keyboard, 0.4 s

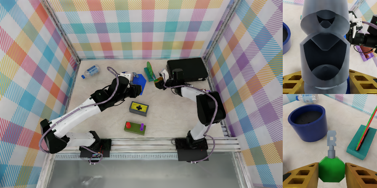R 100 824 579, -73 47 51, 61 9 79, 33. L -39 677 433, 52 56 65, 85 -41 -32, 40. Camera 967, -1 87 50, 100 1 0

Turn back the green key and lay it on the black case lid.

R> d33 f1 w29 k6 e5 l6 x33 L> x39
